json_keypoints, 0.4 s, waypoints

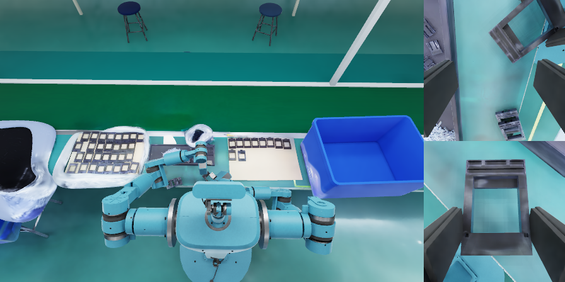R 350 35 43, 40 41 -82, 71 -71 0, 51. L 401 87 104, 0 0 -100, -99 -11 0, 61. Camera -166 12 1403, 51 2 -86, 2 -100 -1
{"right": {"points": [301.4, -14.0, 141.7, 324.7, 60.0, 43.5, 375.1, 9.7, 43.3]}, "left": {"points": [400.6, 87.0, 223.6, 360.2, 82.3, 103.6, 441.0, 90.8, 103.6]}}

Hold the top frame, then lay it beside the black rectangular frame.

{"right": {"points": [301.4, -14.3, 141.5, 328.5, 56.2, 43.5, 371.2, 13.6, 43.3]}, "left": {"points": [400.9, 87.0, 224.3, 366.7, 108.1, 104.2, 434.8, 64.3, 104.4]}}
